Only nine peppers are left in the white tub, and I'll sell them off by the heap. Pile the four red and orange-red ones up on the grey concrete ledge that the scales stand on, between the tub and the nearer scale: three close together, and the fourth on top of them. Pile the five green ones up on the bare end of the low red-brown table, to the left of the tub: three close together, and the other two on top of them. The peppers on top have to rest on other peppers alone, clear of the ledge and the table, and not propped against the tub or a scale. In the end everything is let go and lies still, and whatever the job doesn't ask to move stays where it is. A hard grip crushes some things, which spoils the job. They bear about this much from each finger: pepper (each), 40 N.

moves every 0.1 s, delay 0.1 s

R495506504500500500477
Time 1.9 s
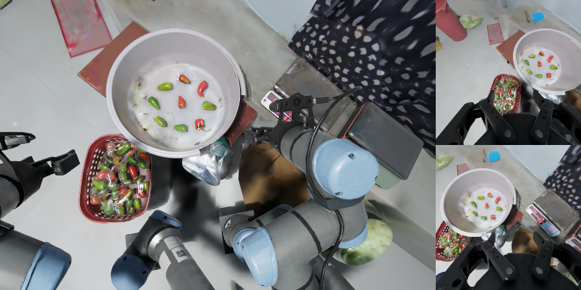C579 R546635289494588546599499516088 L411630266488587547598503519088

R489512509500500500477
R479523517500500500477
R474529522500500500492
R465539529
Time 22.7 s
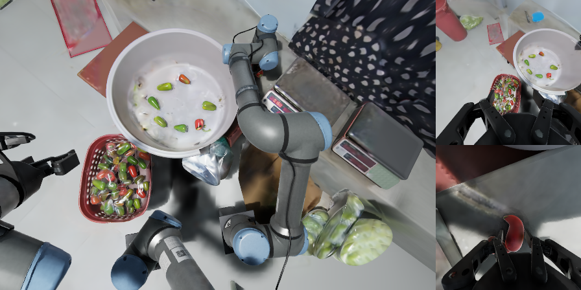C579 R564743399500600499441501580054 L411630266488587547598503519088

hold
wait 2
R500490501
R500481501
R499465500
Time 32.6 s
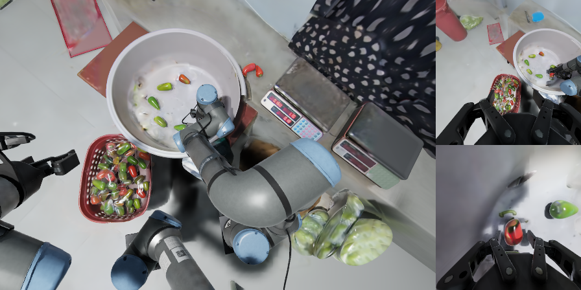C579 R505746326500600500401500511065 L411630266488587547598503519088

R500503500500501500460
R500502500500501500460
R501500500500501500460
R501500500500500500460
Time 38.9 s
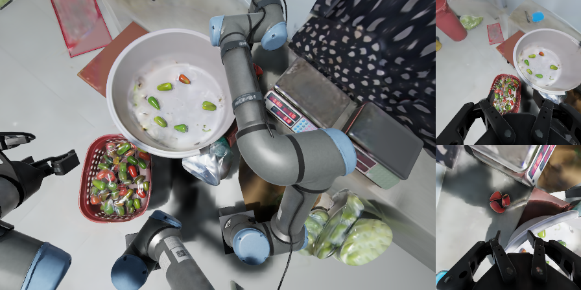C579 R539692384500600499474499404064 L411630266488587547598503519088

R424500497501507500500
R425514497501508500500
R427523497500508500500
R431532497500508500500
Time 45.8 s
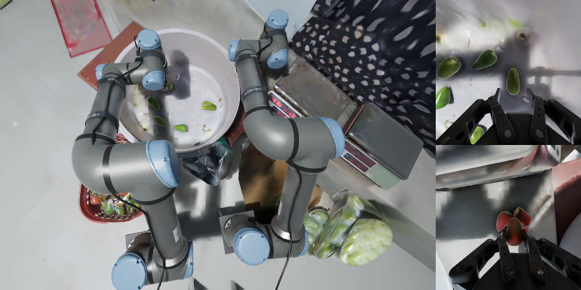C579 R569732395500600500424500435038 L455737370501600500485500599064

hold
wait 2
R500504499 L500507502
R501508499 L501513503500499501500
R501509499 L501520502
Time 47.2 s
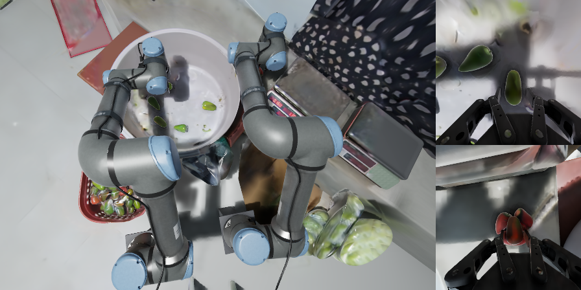C579 R569736395500600500424500434046 L455747371500600499485500599048

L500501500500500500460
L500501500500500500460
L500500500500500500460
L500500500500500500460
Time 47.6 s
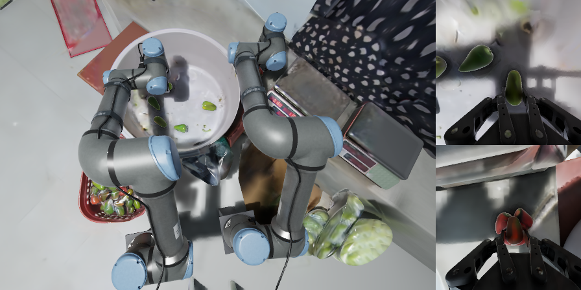C579 R569736394500600500425500434046 L455747371500600500485500599040

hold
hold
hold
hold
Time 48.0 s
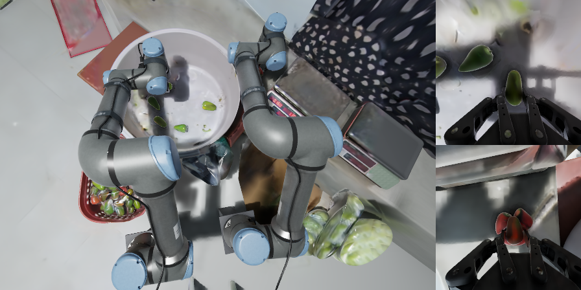C579 R569736395500600500424500434046 L455747371500600500485500599040

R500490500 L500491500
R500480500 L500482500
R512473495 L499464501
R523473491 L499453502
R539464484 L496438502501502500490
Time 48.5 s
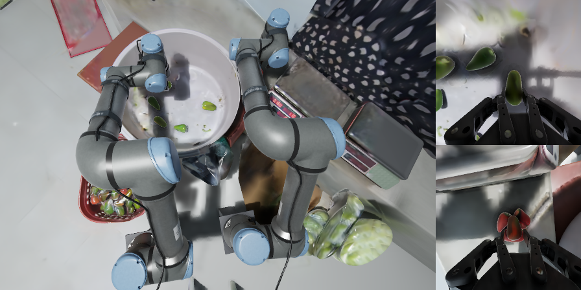C579 R573729393500600499424500435046 L455738370500600499485501599040

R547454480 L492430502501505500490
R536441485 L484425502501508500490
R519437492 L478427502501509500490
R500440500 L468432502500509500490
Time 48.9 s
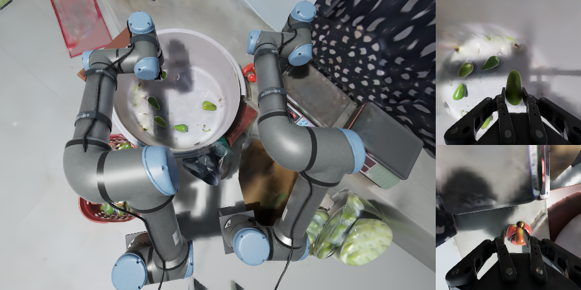C579 R585713388500600499424500435046 L452716370500600499491501600040

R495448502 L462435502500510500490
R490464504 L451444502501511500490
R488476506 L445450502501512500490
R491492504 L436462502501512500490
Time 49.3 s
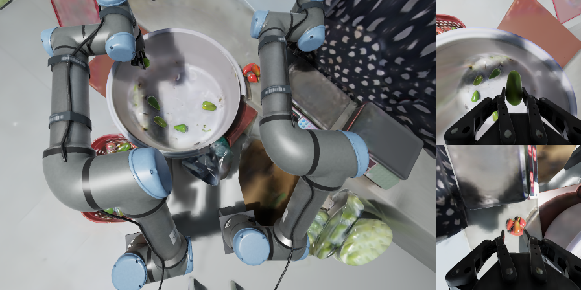C579 R583696389500600499424500435046 L437694371500600499505501600040

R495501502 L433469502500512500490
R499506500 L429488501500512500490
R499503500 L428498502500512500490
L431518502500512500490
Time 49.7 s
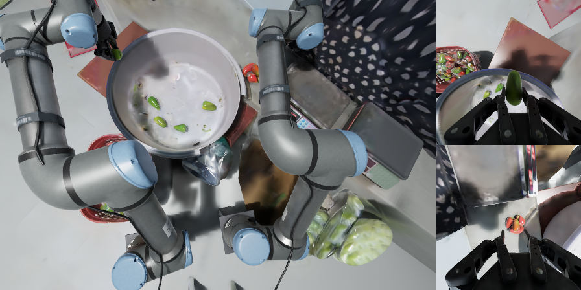C579 R582696389500600500424500435046 L408685372500600499522500598040

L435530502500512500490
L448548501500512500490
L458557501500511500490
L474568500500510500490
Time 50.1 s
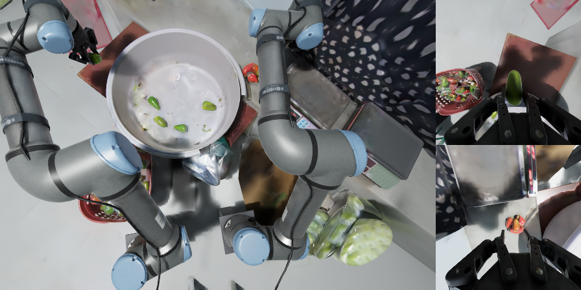C579 R581696389500600500424500434046 L390697372500600500535500594040

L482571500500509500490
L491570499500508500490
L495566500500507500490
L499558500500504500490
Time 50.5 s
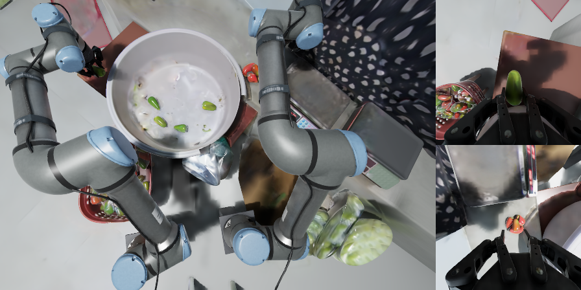C579 R581696389500600500424500434046 L383725372500600500546500589040

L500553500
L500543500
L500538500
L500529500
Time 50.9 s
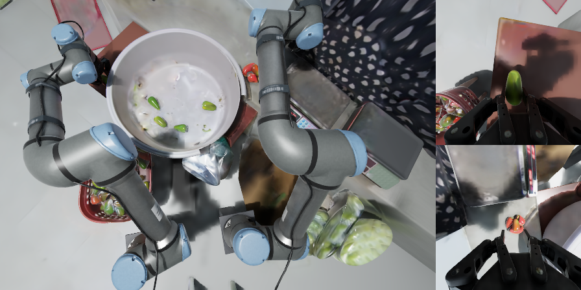C579 R581696389500600500424500434046 L383742372500600500548500588040

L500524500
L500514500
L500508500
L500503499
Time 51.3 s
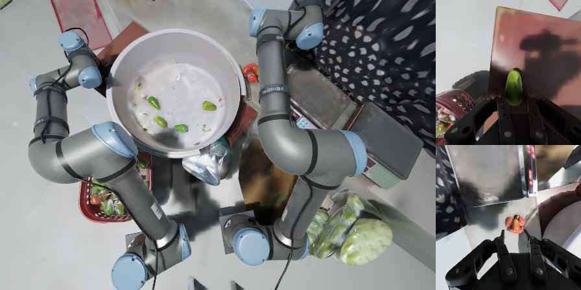C579 R581696389500600500424500434046 L383748372500600500548500588040

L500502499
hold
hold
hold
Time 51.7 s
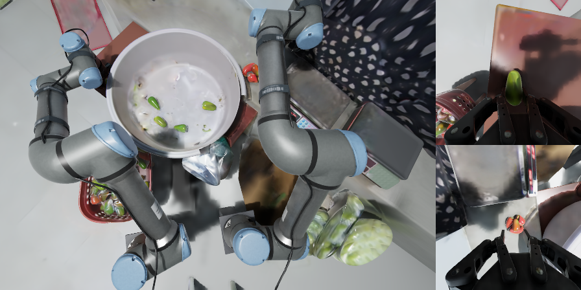C579 R581696389500600500424500434046 L383749372500600499548500588040

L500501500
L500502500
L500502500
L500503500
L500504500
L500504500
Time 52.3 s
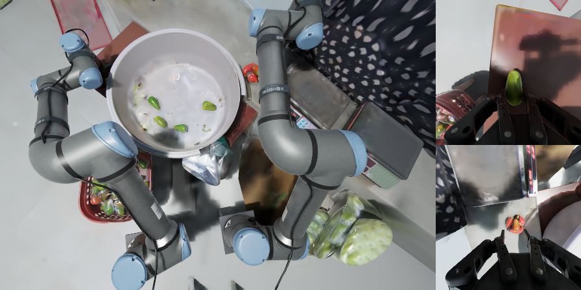C579 R581696389500600500424500434046 L383749372500600500548500588040

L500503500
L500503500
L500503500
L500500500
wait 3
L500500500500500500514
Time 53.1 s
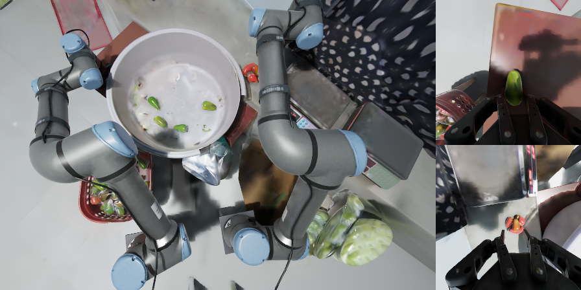C579 R581696389500600500424500434046 L383750372500600500548500588040

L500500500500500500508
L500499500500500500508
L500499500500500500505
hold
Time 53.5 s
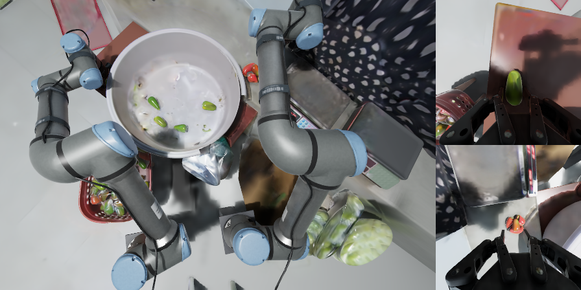C579 R581696389500600500424500434046 L383750372500600499548500588049

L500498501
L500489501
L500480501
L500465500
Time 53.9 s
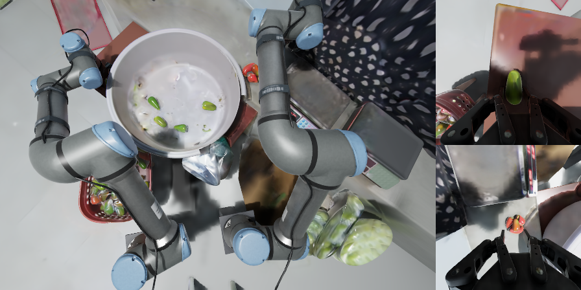C579 R581696389500600500424500434046 L383747372500600499548501588048

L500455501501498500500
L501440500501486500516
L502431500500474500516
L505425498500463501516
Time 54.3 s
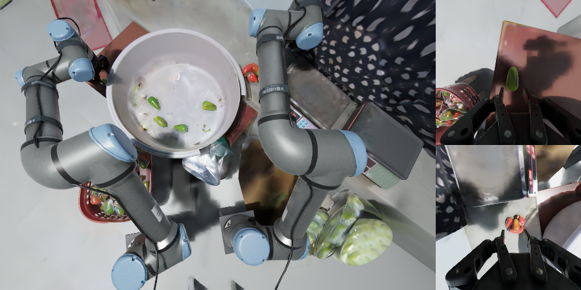C579 R581696389500600500424500434046 L384728372500600500534500594060

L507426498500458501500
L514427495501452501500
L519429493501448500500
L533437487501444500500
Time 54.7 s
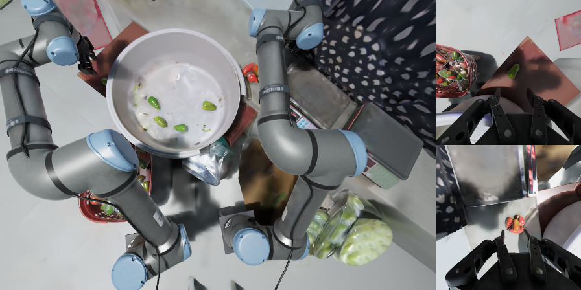C579 R581696389500600500424500434046 L387705371500600500484500599064

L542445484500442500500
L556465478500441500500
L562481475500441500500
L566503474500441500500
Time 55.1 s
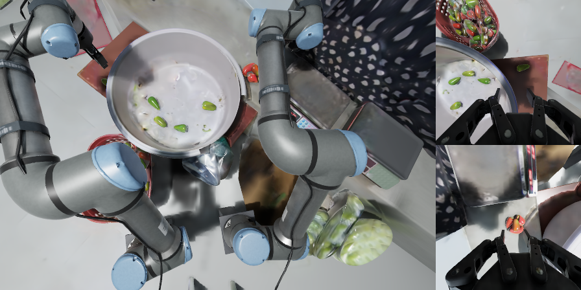C579 R581696389500600500424500434046 L403688364500600500421500561064

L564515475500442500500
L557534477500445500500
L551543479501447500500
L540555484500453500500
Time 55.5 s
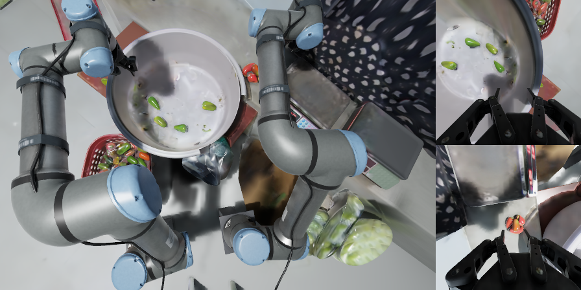C579 R581696389500600500424500434046 L425695355500600500400500491064

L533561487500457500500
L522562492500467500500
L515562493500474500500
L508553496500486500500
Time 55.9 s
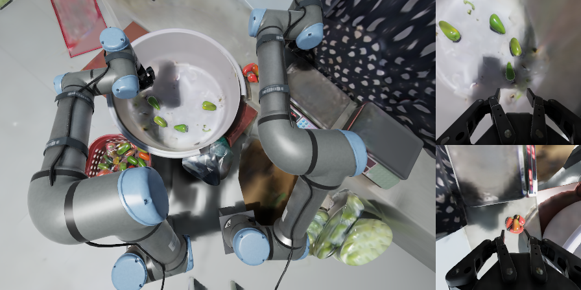C579 R581696389500600500424500434046 L436716351500600500418500443064

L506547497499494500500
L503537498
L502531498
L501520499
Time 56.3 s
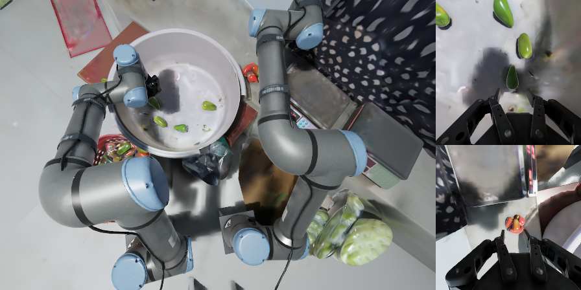C579 R581696389500600500424500434046 L438732351500600500423500436064

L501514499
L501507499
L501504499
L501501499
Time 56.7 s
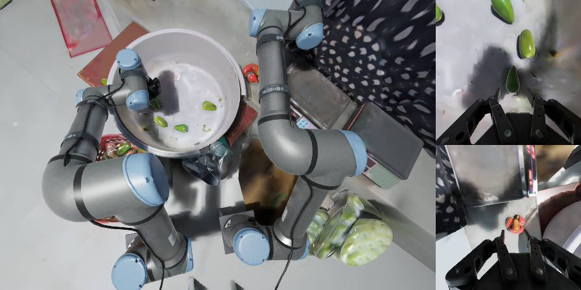C579 R581696389500600500424500434046 L438737351500600500423500436064

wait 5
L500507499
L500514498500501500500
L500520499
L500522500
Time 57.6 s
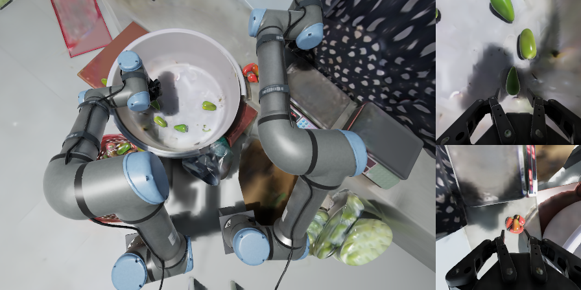C579 R581696389500600500424500434046 L438740350500600499423500437064

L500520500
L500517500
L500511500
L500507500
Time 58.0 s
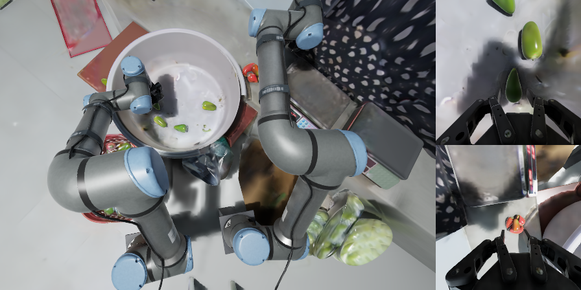C579 R581696389500600500424500434046 L438746350500600499422500437064

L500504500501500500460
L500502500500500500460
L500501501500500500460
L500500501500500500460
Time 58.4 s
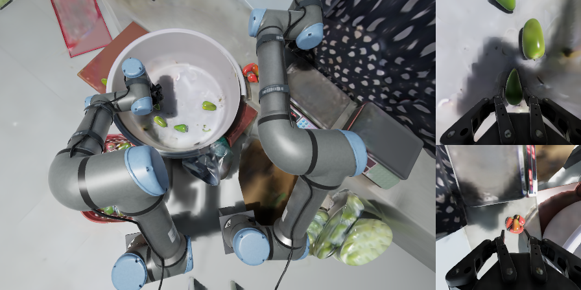C579 R581696389500600500424500434046 L439748350500600499422500437040

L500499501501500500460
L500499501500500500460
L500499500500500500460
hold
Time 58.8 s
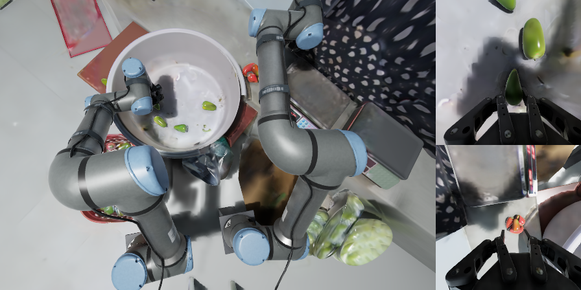C579 R581696389500600500424500434046 L439748350500600500422500437040

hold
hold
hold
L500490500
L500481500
